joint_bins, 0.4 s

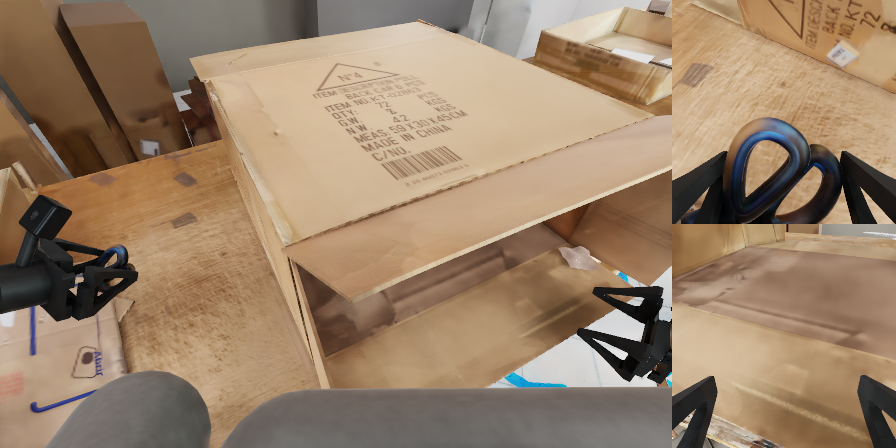R joints 10 108 -50 -106 64 -69 -35, 320 -329 83, 65 74 -21, 75 -66 0, 89. L joints 45 42 74 -137 34 41 -71, 368 394 144, 68 -46 -57, -55 -84 1, 70. Torso joints 708. Base. Camera 64 59 541, 70 1 -71, 0 -100 -1

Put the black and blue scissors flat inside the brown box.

128 128 128 128 128 128 128 254 134 119 133 126 129 117 114 185 128 128 128 128
